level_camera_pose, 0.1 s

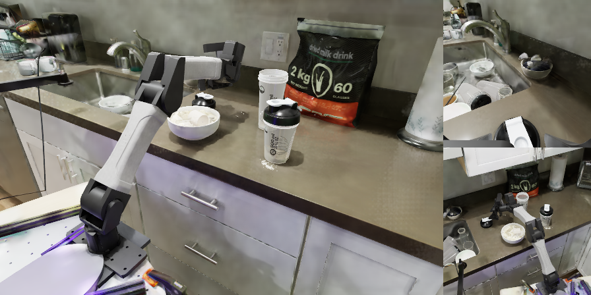R -44 332 1035, -45 24 86, 88 -1 47, 73. Camera 427, 1 50 87, 100 -1 0
R489583509455524586588499547073

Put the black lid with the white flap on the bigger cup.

R486590517455515588589500546073
